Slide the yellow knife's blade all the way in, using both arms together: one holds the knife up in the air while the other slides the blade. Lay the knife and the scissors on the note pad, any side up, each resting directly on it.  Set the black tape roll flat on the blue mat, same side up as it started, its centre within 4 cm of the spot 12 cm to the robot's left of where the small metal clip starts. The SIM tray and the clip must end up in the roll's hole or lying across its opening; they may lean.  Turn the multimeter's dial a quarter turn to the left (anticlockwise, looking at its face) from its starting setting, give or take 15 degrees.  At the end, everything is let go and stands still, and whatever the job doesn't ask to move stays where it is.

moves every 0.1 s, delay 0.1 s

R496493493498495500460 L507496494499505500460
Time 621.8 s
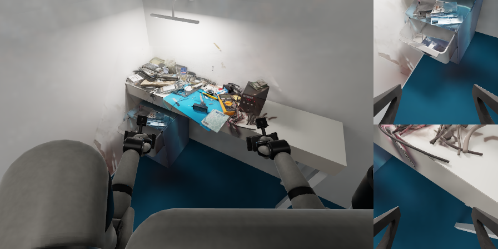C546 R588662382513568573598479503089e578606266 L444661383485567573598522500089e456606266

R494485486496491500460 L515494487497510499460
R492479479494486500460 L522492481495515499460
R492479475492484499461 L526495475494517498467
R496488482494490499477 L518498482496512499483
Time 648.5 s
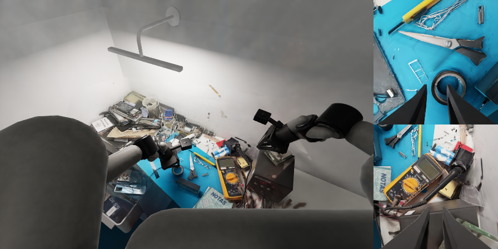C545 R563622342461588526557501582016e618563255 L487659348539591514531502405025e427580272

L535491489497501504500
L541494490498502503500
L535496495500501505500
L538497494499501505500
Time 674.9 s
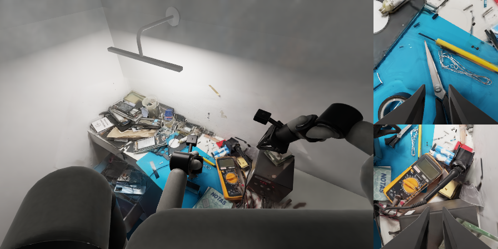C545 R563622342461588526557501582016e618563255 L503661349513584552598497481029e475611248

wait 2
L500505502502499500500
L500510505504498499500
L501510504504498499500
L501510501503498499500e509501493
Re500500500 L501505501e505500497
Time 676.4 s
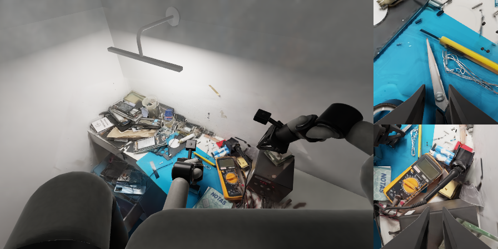C545 R563622342461588526557501582016e618563255 L503668350511580559599497486029e478611245

L501502501
hold
hold
hold
hold
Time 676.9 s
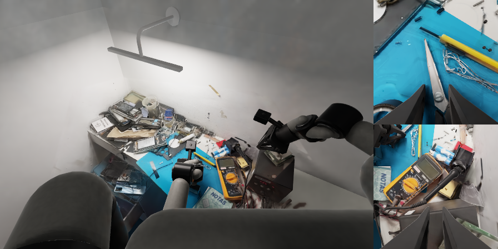C545 R563622342461588526557501582016e618563255 L503669350511580559599497486029e478611245

hold
L499500501501500500472
L499500501501500500472
L500500500500500500485
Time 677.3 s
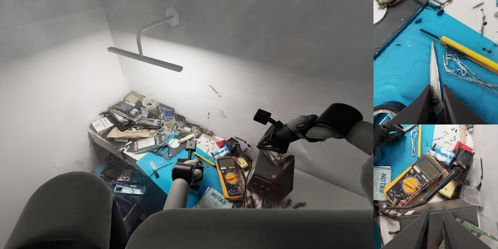C545 R563622342461588526557501582016e618563255 L503669351511579560599497486016e478611245

L500500500500500500486
L500500499500500500486
L500500499500500500486
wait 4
L500495498
L499489497
L499479496500505500490
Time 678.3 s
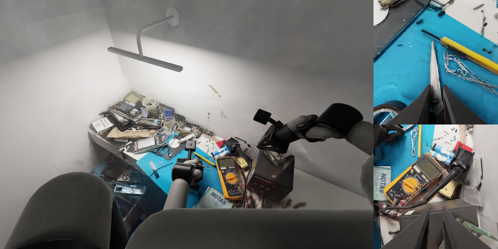C545 R563622342461588526557501582016e618563255 L502668351510579561599497487016e477611244

L503472496500510500490
L506473497500516499490
L505476501501518499490e470497508
L503482501501520500490e465495511
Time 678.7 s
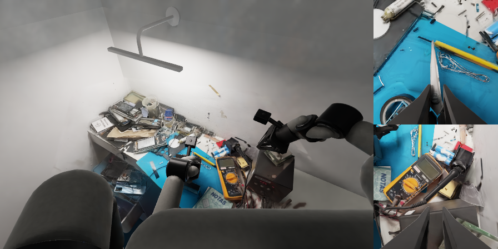C545 R563622342461588526557501582016e618563255 L503659349519579558596496473016e470611244

L503487499500521501490
L502489499500521502490
L502488500501521501490
L505488497500521500490
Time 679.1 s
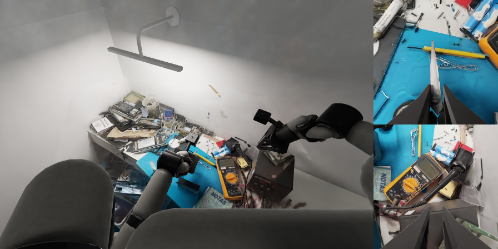C545 R563622342461588526557501582016e618563255 L503655348534580550585497448016e456608249

L505489495501521500490
L508489490501521500490
L510492483501521500490
L511494480500521500490
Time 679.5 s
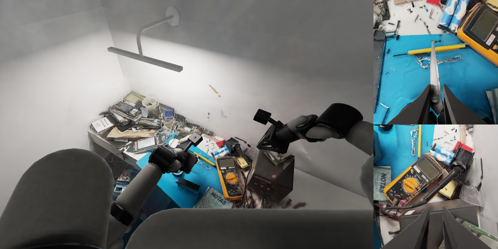C545 R563622342461588526557501582016e618563255 L505652345546580539568497427016e442602254

L510494480500521500490
L509493482501520500490
L509493482501520500490
L509494480501521500490
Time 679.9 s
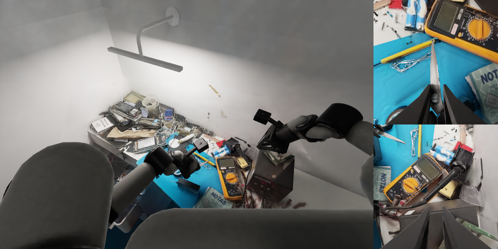C545 R563622342461588526557501582016e618563255 L510651336556579524545495411016e433594257

L507494481501521501490
L506495482501521501490
L507496482500520501490
L506499483500520501490
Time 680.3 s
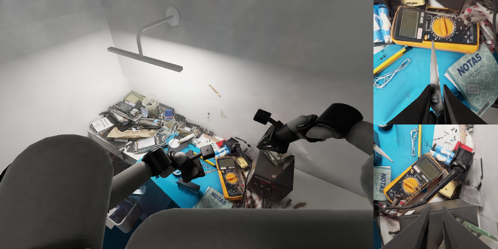C545 R563622342461588526557501582016e618563255 L514648328561579508518495402016e428588261

L507501483501520501490e495485515
L507502484501520501490
L506502484500521501490
L506503486501520501490
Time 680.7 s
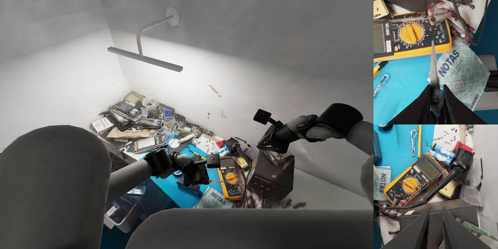C545 R563622342461588526557501582016e618563255 L518649320561579490491495401016e426583266

L509502485501520500490
L511502484500521500490
L510502485500521500490
L510501485501520500490
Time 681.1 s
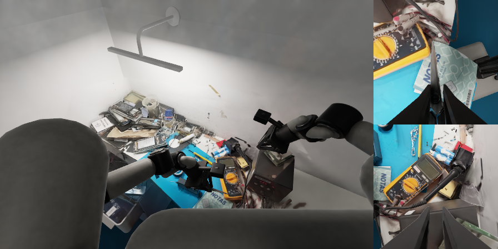C545 R563622342461588526557501582016e618563255 L521651313556579474464495407016e428582270

L510502484501520500490
L509506484501520501490
L508508487501517501490
L506505491500512500490
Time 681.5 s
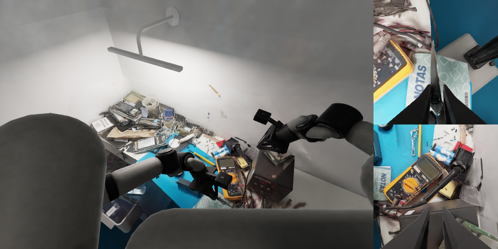C545 R563622342461588526557501582016e618563255 L524653307548579461441496419016e432583273

L503506496500507500490
L500508500501503501490
L499509500
L501508498
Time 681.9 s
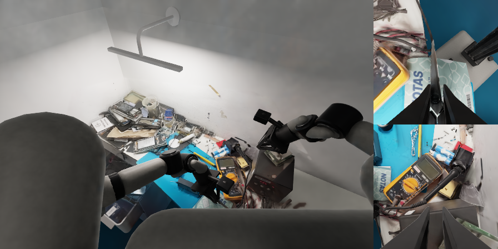C545 R563622342461588526557501582016e618563255 L525656306544579458435496424016e434584275

L501508498
L501508498
L501508498
L501505499
